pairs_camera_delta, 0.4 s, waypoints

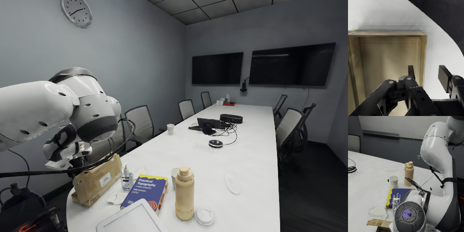R -537 377 790, 0 97 24, -95 -7 30, 39. Camera 653, -1 -96 -27

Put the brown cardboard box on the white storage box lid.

position x=-1 y=+6 z=+19 rotation rx=+1.5 ry=+0.7 rz=-0.3 grip=-1
